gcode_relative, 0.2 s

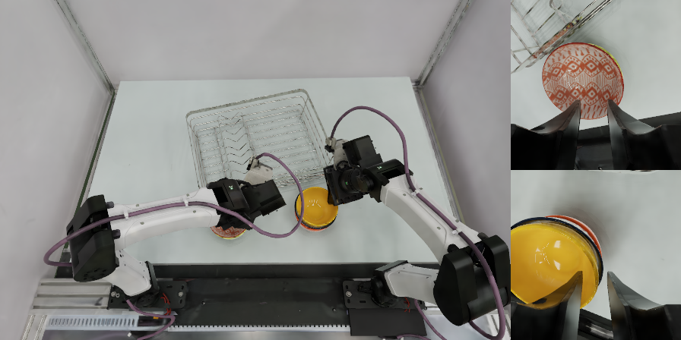R 235 -193 106, 38 29 -88, 36 -92 -15, 27. L 182 66 129, 57 2 -82, -32 -92 -25, 28. Camera -176 -5 945, 51 3 -86, 1 -100 -3

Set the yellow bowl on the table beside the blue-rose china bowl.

T1 G91 G1 X0.1 Y1.2 Z0.2 A0.2 B-0.1 C0.2 S25.7
T2 G91 G1 X-2.8 Y-3.7 Z-1.3 A1.0 B0.4 C0.8 S28.3
